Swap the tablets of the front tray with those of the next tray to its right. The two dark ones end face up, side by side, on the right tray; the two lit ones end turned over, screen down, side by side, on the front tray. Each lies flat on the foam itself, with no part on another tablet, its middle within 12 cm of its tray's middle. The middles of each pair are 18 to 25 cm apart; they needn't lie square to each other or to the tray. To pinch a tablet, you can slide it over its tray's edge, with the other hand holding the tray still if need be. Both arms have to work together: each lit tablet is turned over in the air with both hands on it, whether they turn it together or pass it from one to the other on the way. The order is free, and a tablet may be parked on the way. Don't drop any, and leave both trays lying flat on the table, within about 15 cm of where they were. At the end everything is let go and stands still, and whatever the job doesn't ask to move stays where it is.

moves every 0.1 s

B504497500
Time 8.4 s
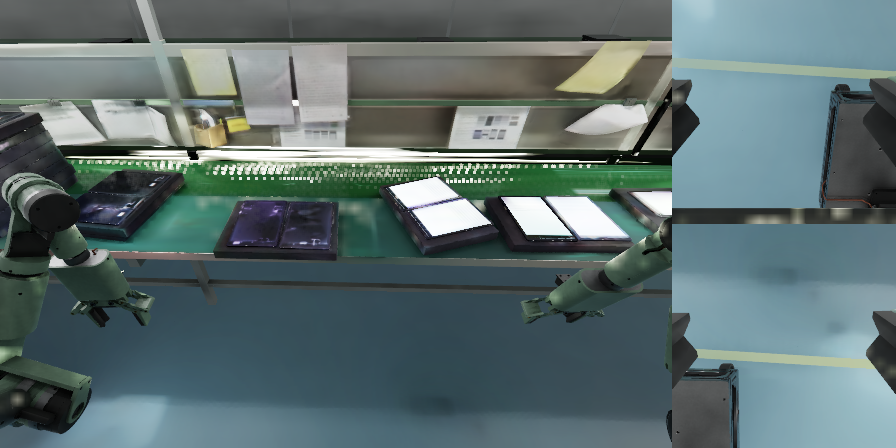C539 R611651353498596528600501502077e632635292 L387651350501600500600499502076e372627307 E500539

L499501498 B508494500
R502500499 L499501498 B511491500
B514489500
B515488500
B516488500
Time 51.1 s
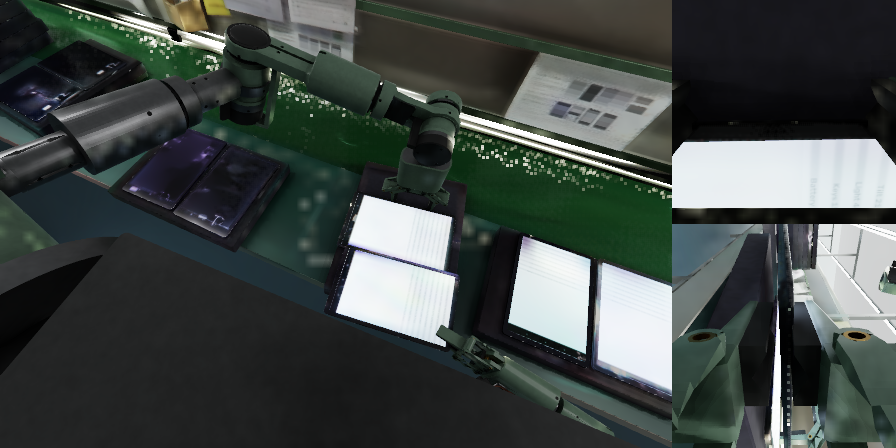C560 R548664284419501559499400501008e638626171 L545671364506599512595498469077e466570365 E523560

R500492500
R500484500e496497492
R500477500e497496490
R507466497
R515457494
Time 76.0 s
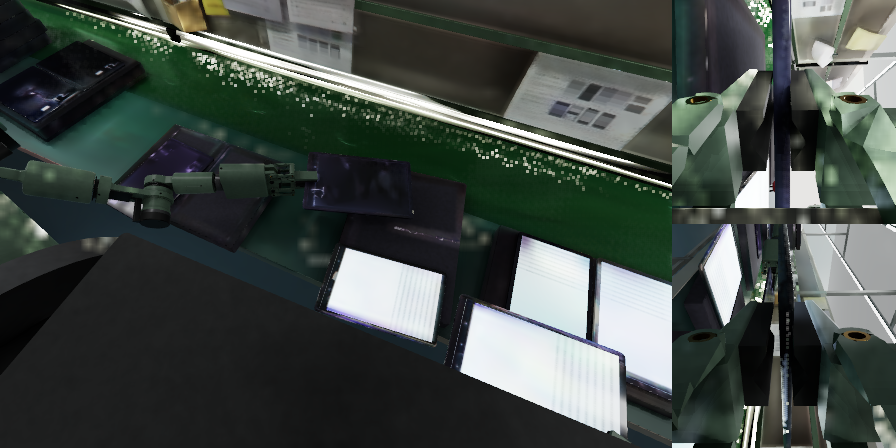C560 R591636242425501566500400501008e633587131 L486648367599510511510401496008e342598332 E523560

L534505507498510501493e530505536
L538504510499512502493e537501542
L537503514501512503493e539496544
L535501518501511505493e539491542
L529500519502509506493e535488537
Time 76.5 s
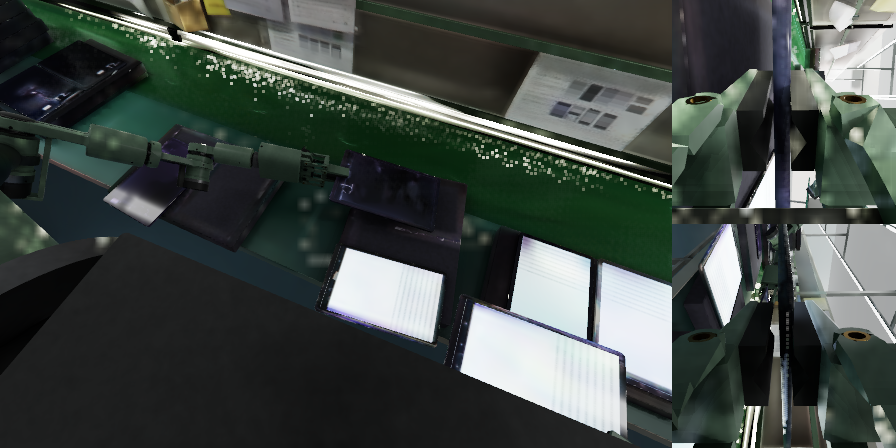C560 R591636242425501566500400501008e633587131 L504652373598516490516401497008e360597354 E523560

L521498517503507505493e527488528
L513499512502504503493e517492517
L505498505e507497506
hold
hold
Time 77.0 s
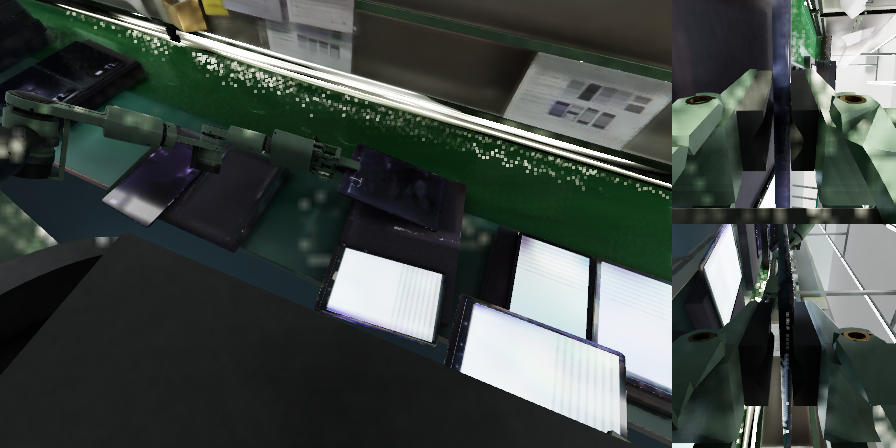C560 R591636242425501566500400501008e633587131 L510652377596521484520402493008e368594361 E523560

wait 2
L501506502
L501512503499499500493
L500508501
L500507499
L500509500
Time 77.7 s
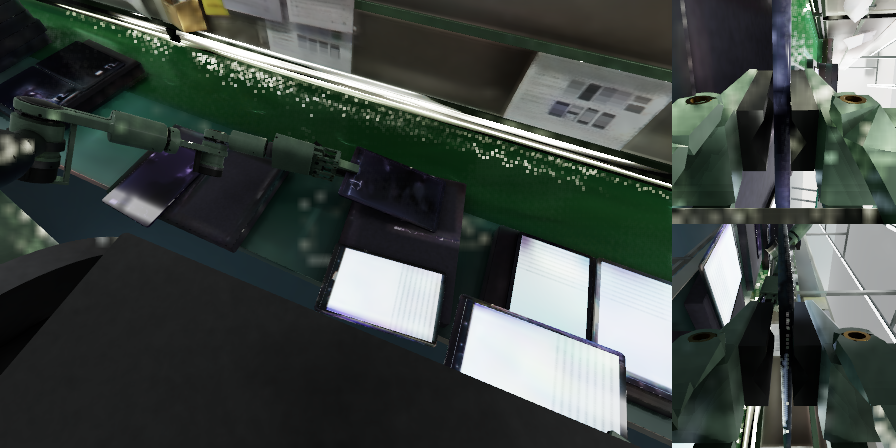C560 R591636242425501566500400501008e633587131 L510656378597521485520402494008e370596361 E523560

L500506500500500500517
L500502500500500500517
L500501500500500500515
L500500500500500500505
hold
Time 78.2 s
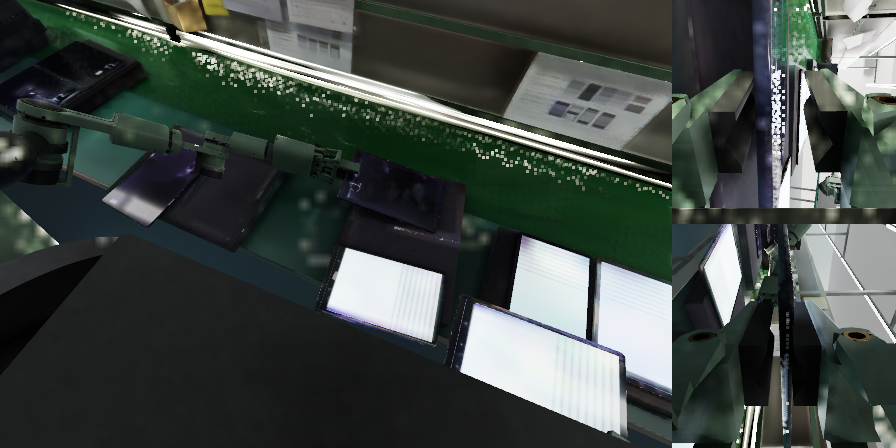C560 R591636242425501566500400501008e633587131 L510656378597521484520402494023e370597360 E523560

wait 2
L501501500
L501502499
L500507500501500503500
L499512500502500505500
L499511500502500505500
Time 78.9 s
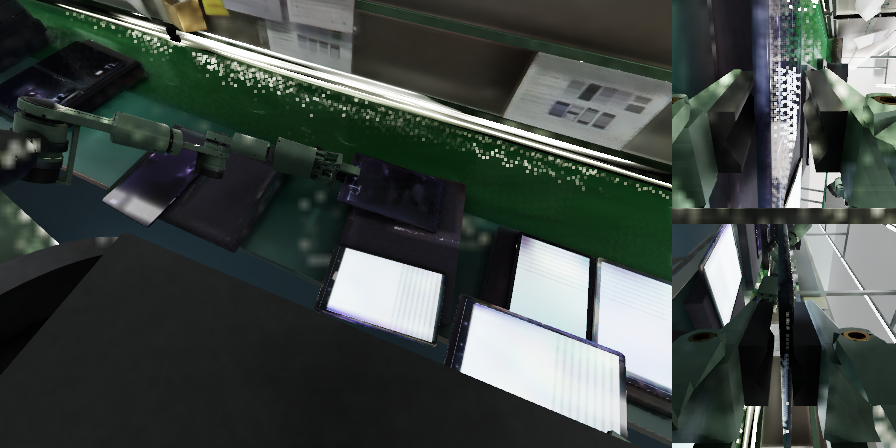C560 R591636242425501566500400501008e633587131 L510660378595526485525403493023e371596361 E523560

L499513501502500506500
L499514501502500506500
L500511500502500505500
L500512501502500506500
L500513501502500507500
